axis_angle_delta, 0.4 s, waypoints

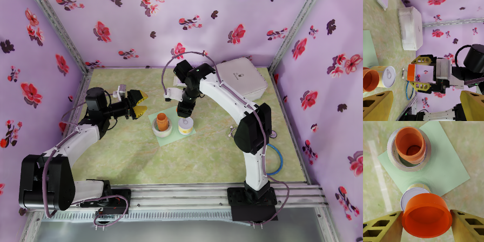R 348 -17 163, 7 27 -96, 99 -16 3, 50. L 338 136 230, 45 -88 -18, 0 -20 98, 75. Camera -106 -6 843, 50 -1 -87, -1 -100 0

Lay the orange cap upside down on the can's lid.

right position: -1.4 -2.0 -3.7; rotation: -0.94 0.31 -0.11 16.9; gripper: 0.9
left position: 0.0 0.0 -0.1; rotation: -0.49 0.84 0.25 0.3; gripper: 7.6
